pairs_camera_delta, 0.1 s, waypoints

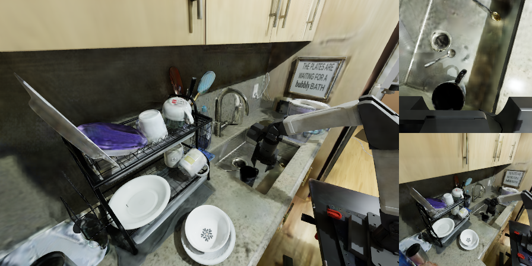R 292 170 716, 15 59 79, 87 30 -39, 49. Camera 730, -2 -86 -51

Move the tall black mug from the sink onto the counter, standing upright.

position x=-9 y=-4 z=+7 rotation rx=-0.2 ry=-0.2 rz=+2.1 grip=+1
